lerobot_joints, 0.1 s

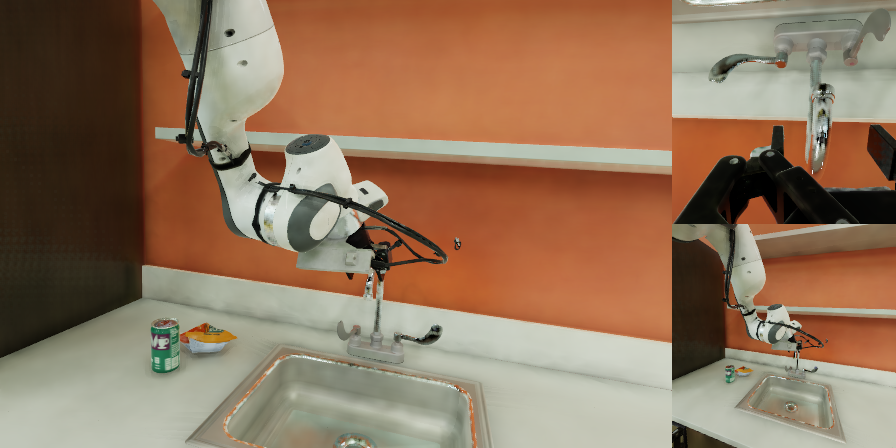R joints -19 24 3 -124 3 189 -18, 692 -203 227, 64 -18 -75, 13 98 -13, 60. Camera -81 -359 459, 95 28 -16, 29 -96 6
{"j1.pos": -18.7, "j2.pos": 23.7, "j3.pos": 2.8, "j4.pos": -123.9, "j5.pos": 3.5, "j6.pos": 189.4, "j7.pos": -17.6, "grip.pos": 72}

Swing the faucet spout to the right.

{"j1.pos": -19.2, "j2.pos": 32.5, "j3.pos": 2.5, "j4.pos": -114.0, "j5.pos": 2.0, "j6.pos": 190.1, "j7.pos": -19.1, "grip.pos": 45}
